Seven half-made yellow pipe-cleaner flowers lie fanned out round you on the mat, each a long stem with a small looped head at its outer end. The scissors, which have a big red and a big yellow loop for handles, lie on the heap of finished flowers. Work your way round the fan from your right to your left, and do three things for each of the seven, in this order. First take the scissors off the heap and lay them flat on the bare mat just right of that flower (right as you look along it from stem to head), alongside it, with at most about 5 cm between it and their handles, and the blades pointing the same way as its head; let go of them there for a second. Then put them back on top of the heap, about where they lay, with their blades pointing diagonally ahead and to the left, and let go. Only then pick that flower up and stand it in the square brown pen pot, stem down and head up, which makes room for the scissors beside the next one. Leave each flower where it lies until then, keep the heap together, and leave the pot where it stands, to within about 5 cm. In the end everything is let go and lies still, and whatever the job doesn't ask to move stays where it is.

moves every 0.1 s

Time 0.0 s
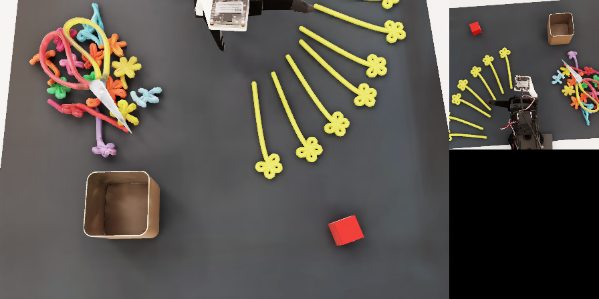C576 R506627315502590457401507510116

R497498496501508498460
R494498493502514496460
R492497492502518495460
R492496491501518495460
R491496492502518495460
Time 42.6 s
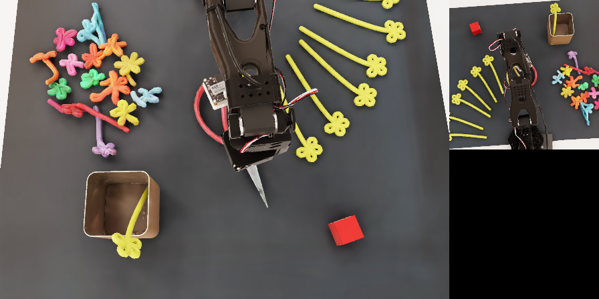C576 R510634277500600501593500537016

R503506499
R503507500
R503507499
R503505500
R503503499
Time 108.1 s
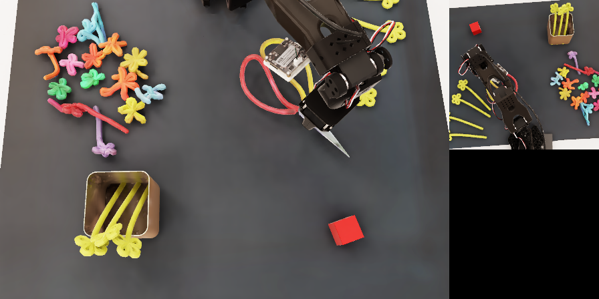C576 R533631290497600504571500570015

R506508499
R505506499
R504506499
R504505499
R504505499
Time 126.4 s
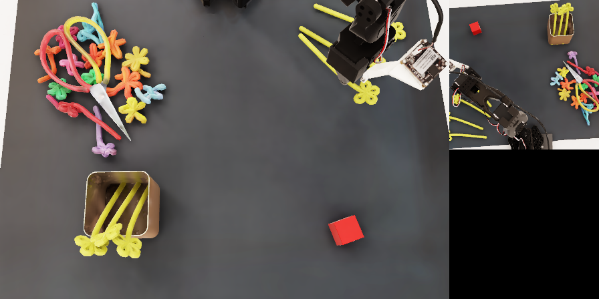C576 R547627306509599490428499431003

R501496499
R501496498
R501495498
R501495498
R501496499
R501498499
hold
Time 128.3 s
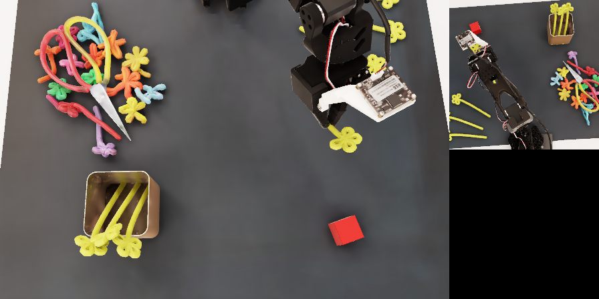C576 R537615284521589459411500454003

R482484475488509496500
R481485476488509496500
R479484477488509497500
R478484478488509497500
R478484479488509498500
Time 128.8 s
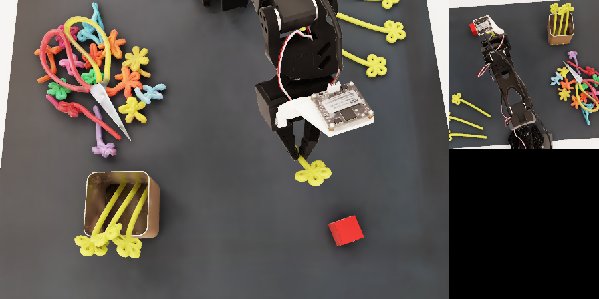C576 R526607272517578439405498470003

R477485481488509499500
R476485482488509499500
R474486483488509500500
R474485484488508500500
R473486485489509500500
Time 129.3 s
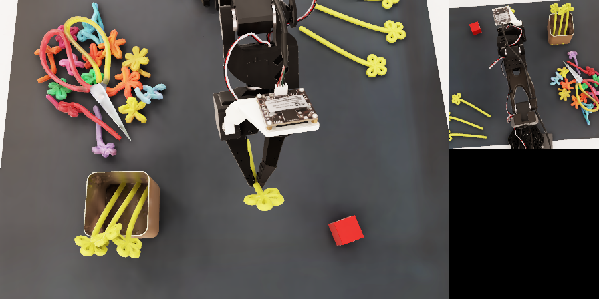C576 R513600263508562422401495487003

R472486486489509501500
R472488487490508502500
R471489488491508502500
R471489489491509502500
R470489491491509502500
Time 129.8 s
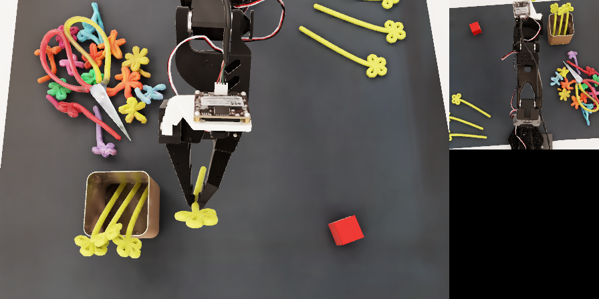C576 R500593257494549413400492502003

R469490492491509502500
R468491494493509502500
R469492495494509503500
R468496497495509502500
R468501499496509502500
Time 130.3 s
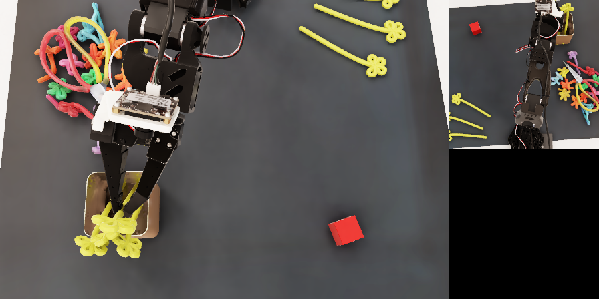C576 R482589254476537410403490521003

R476514500499507501500
R485525501500504501500
R494532502502501500500
R499534503504500499500
R501522502
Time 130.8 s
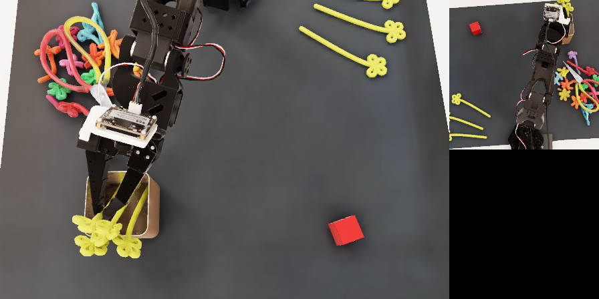C576 R476598254471534411404489527003

R501518502502500500500
R501517501502500500500
R501519501503500500500
R500514501
R500510501
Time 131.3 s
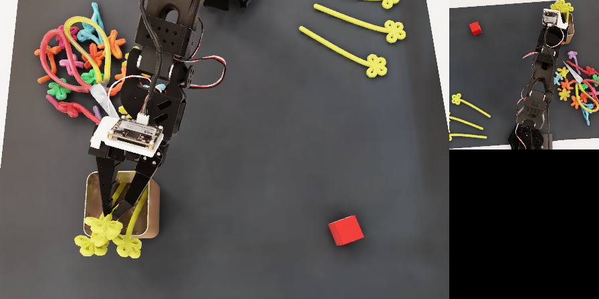C576 R476606254471536411404489526003

R500509501501500500500
R501509501
R501510501502500500500
R501510501
R500509500
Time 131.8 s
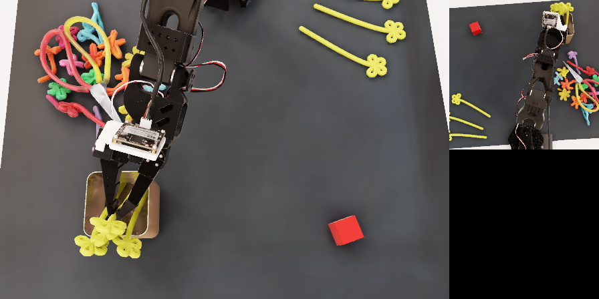C576 R476610255472537412404488526003

R500507500
R500504501
R501503501
hold
hold
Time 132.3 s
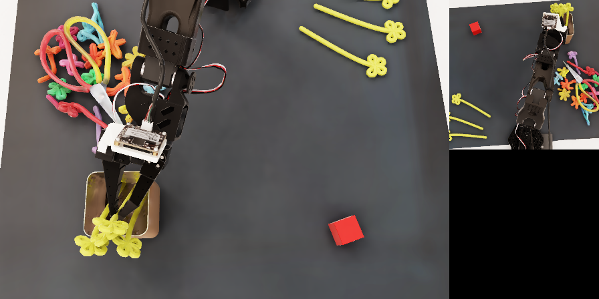C576 R476611255472538412404488526003

hold
R500501500501500500511
R500500500500500500511
R503498508504500499508
R506496517508500497500
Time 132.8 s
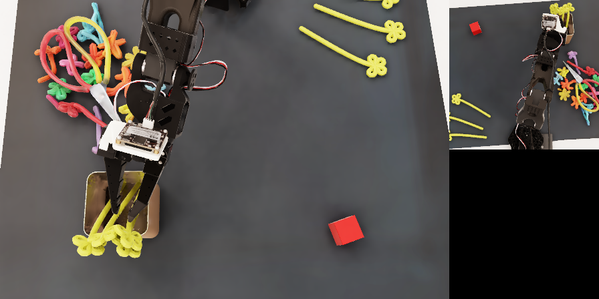C576 R477611257472542413404488525013

R508492525511502494500
R508493529512504491500
R505496525510507488512
R501499521508510486512
R499501518506512485508
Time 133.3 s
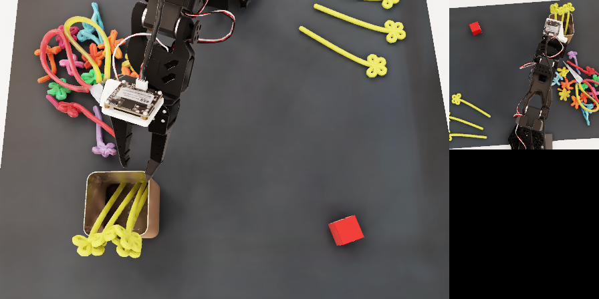C576 R479609269474562426406500533023

R497501515504513485500
R496503512504514486500
R496504511503514486500
R496503510502514487500
R496503509502515487500
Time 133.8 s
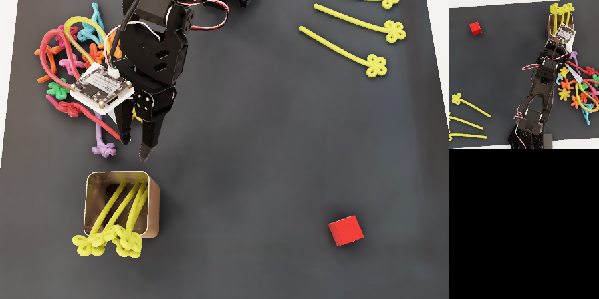C576 R477613276474574438420519557024

R495503508501515488500
R495504508501516488500
R495505508502516488500
R495504508502516488500
R495504508502516488500
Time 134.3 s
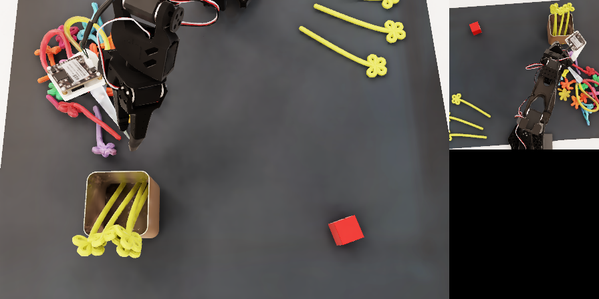C576 R474615280474581447444532577024

R495505507502516489500
R495506507502517489500
R496505508502517489500
R496505508502517490500
R495505508502517490500
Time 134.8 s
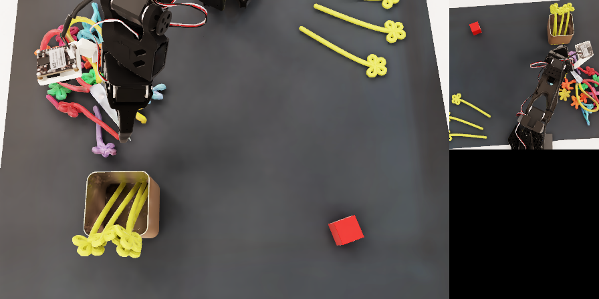C576 R472618284476587458476537590024

R496505508502517490500
R496505508502518490500
R496505507502518491500
R496504507502517491500
R496505508503517491500
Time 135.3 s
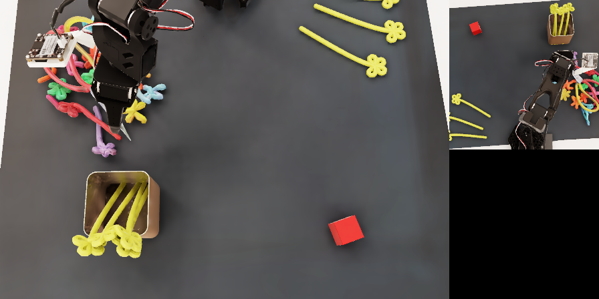C576 R469620287479592468511535593024

R496505508503518491500
R497505508503518491500
R497505508503518492500
R497505508503518493500
R497505508503518493500
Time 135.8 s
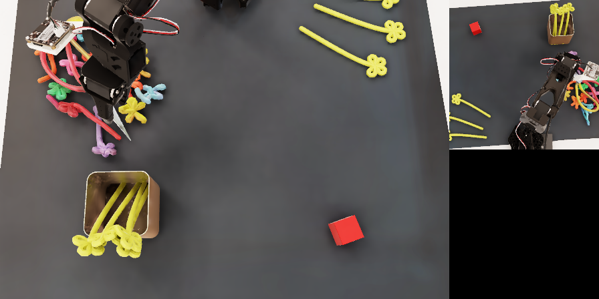C576 R467623291484596479545526585024

R498503505502511496500
R499502504502510496500
R498503506503513495500
R498503505502512496500
R499503505502512496500
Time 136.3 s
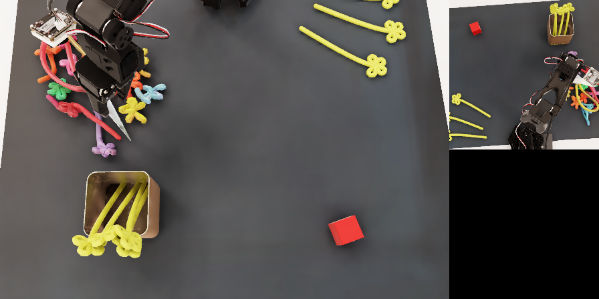C576 R466625294487598484563520575024

R499503506503514495500
R499503506503512495500
R499501503502506498500
hold
hold
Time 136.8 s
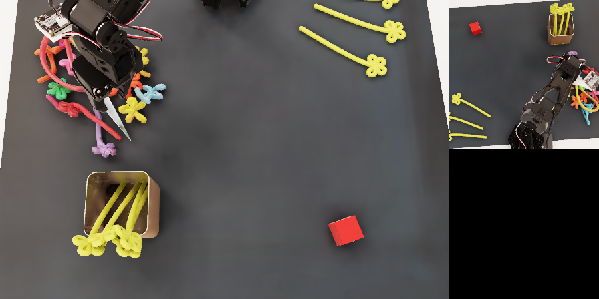C576 R466626295490599488572516568024

hold
hold
hold
hold
hold
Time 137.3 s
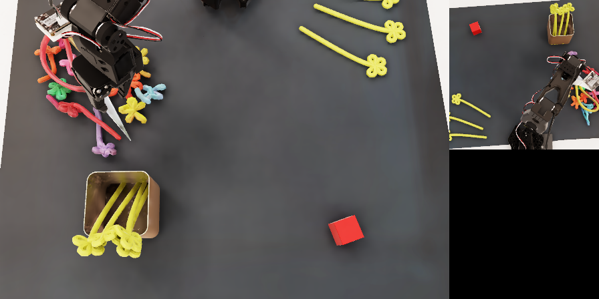C576 R466626295490599489573515567024

R496504504503504497500
R490507507505507495500
R488510509506508494500
R489511508506507494500
R492509505504505496500
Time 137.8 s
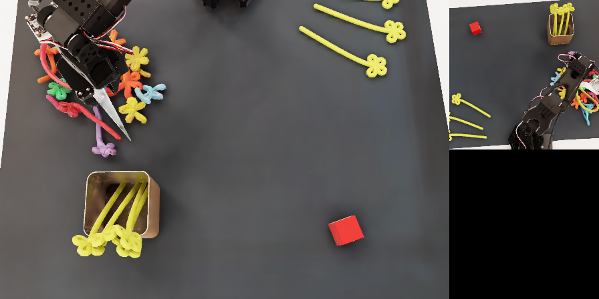C576 R461630299498600499580502560024

R495508503502503498500
R497509502
R498508501501501499500
R498508500
R499509500
